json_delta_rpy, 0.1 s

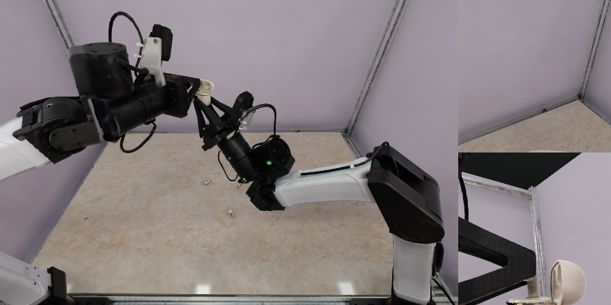R 287 47 427, 50 56 66, 79 -60 -9, 23. L 295 71 468, 84 -53 -9, -52 -85 11, 18. Camera -153 -16 674, 75 2 -67, 1 -100 -2

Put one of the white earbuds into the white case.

{"right": {"grip": 0.00}, "left": {"position": {"x": 0.1, "y": -0.3, "z": -0.2}, "rotation": {"roll": -0.3, "pitch": 0.1, "yaw": -0.4}, "grip": 0.04}}
